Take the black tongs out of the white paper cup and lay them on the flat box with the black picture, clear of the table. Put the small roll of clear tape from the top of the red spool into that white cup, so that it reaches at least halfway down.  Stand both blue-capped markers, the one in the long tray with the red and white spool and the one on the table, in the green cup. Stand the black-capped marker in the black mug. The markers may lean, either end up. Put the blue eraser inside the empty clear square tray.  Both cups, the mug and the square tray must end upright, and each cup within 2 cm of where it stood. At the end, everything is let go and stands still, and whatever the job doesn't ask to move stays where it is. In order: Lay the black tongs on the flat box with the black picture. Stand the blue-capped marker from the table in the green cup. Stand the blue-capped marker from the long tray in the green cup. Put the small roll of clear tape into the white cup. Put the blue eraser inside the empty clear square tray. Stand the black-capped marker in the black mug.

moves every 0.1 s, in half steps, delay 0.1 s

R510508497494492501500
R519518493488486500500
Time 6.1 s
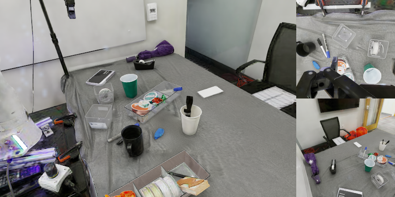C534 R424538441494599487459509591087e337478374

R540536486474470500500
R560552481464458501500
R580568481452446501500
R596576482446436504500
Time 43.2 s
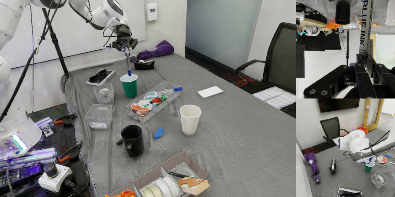C534 R469587472518538409598500520014e400511444

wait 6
R503516504
R505532507
R506552511
R508570513
R506580513
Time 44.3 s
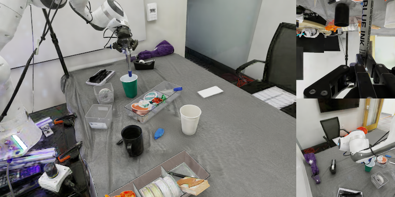C534 R469592472519539410598501521014e401513445

R504582514
R504578516
R504572516500506498490
R504566518500506498490
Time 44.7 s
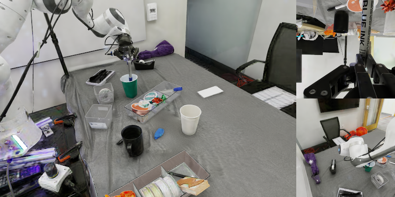C534 R469601473520538410598502522014e402518447

R504562518500506498490
R504560516502506498490
R504558516501506496490
R504554514499506496490
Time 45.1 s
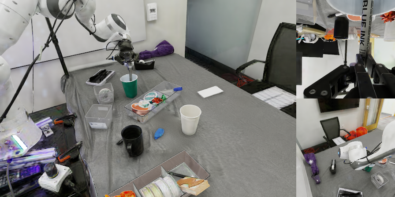C534 R469609474519539410598502521014e404523449

R504552514499504496490
R504548512
R502544512
R502538512499504496490
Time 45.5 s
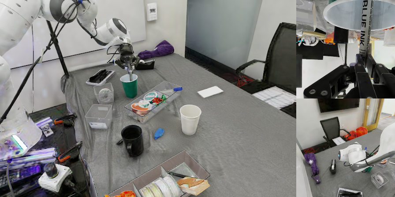C534 R469614474519539410598502521014e404526450

R502536512499504496490
R497528507499504496490
R494522503499504496490
R494516503499504496490e486518516
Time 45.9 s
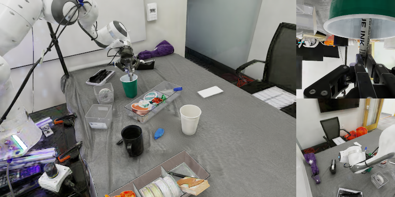C534 R469617474519539410598502521014e404527451

R496512503499504496490e484516516
R498508502497504494490
R498506502495502495490
R499506504
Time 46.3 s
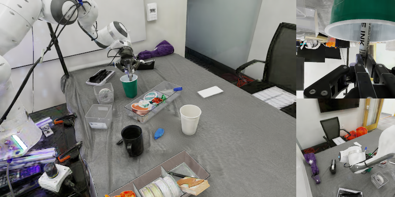C534 R468617474517540410598502519014e404527451

R499506504
R501506504
R501506506
R503504506
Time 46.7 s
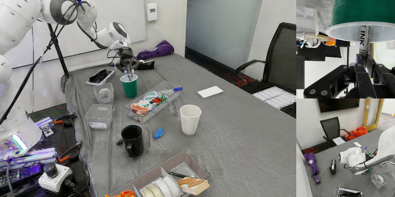C534 R468618474518538409598500520014e403528452

R503502504
hold
hold
hold
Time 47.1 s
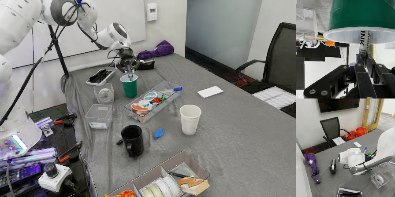C534 R469618475518538409598500519014e402530453

R498498498
R497498496
R497498496
R497498496
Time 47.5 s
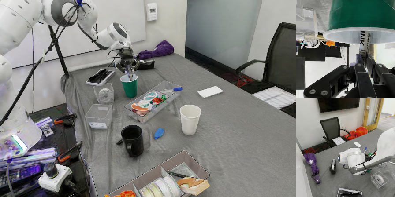C534 R468618475518538409598500519014e402530453

hold
hold
R498498500500500502516
R498500500500500502516
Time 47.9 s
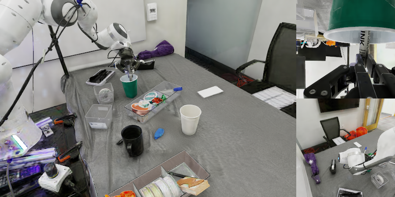C534 R468618474518537409598500519018e402530453

R500500500502500502516
R500500500502498502509
hold
hold
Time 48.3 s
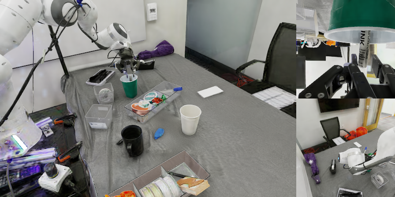C534 R468618474517537409598500519030e403530453

hold
hold
hold
hold
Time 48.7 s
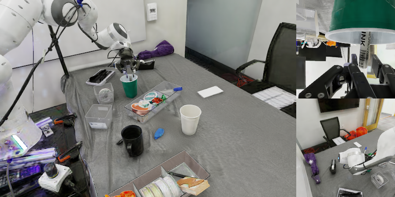C534 R468618474517538409598500519030e403530453

hold
hold
hold
hold
hold
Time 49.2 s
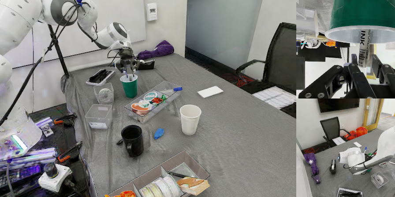C534 R468618474518539409598501519030e403529452

hold
hold
hold
hold
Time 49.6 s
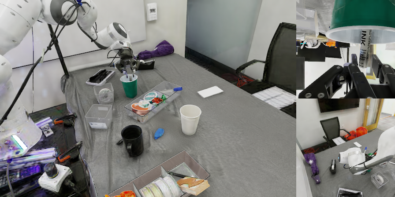C534 R468618474518539409598501519030e402528452

R500488516
R496478529
R498460545505498503500
R500442555509494507500
R512432541518490514500
R521428523527484520500
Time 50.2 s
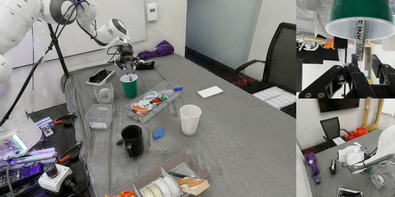C534 R469612481520546413597503524030e403523449

R552442499542478528514
R577456475553472535514
R602470453560470542511
R613480442563468546500
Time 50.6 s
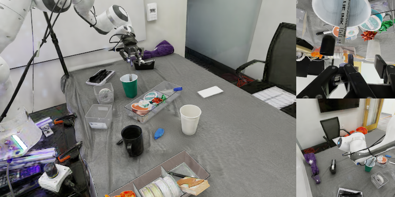C534 R481606482523566429592509538044e405511440

R617492439565466547500
R619500445567466547500
R620514451567466545500
R625524458567466545500
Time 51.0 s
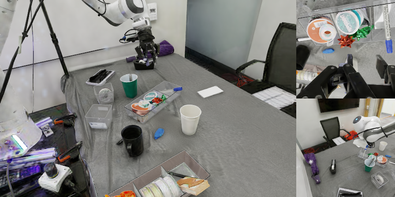C534 R502604473515590460580513558043e413501421

R632544465567466545500
R640560474567466545500
R634582489560470540500
R628600502553474535500
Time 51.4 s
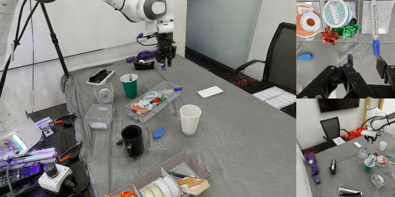C534 R523609462497600494564506576043e425507408

R601600514540482527500
R576592522529488522500
R546562526521494517500
R528536526512498512500
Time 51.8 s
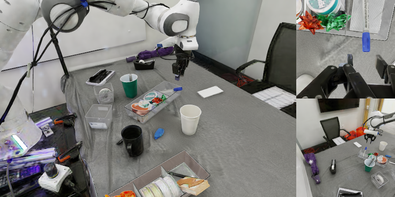C534 R533620462490599506558501581043e435519405

R515518520508500511500
R508508515505502509500
R503508510503502508500
R501512508503502508500
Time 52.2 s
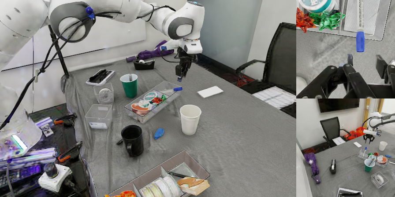C534 R534621464488599509558500582043e437526405

R505512507503502506500
R513502504
R518490501
R520482499
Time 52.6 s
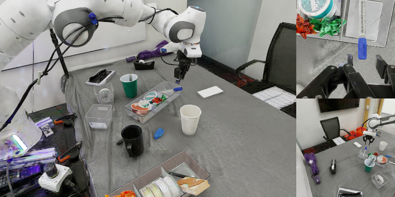C534 R533624465484598510558501581043e438529406

R514480498
R508486497
R502496498
R497502496
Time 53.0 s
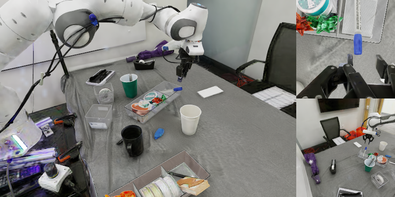C534 R535622465486598511558500581043e438529406

R495504497
R495502497
R495502497
R495502497
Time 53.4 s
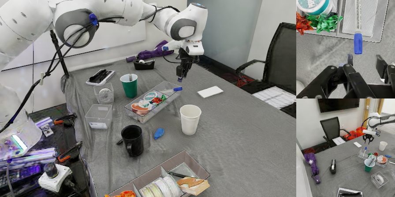C534 R535622465485598510558500581043e438529407

R496500499
R496500499
hold
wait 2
R500496498
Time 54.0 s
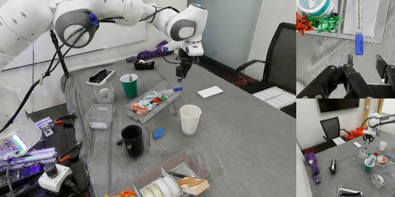C534 R534622465485598510558501581043e438529407

R500496498
R498512500
R496530503
R495554505
R493570505
